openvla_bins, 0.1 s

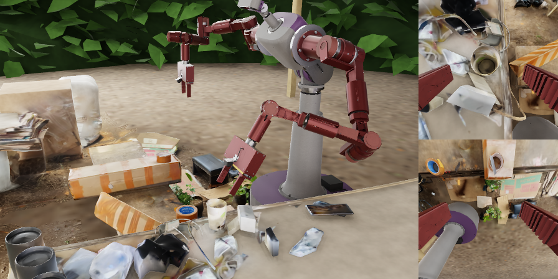R -126 -255 2224, 0 94 35, -33 -33 88, 92. L 60 155 1392, -48 87 12, -37 -33 87, 92. Camera 1058, 0 -94 -34

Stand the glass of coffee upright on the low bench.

128 128 128 128 128 128 255 128 129 127 128 128 128 255
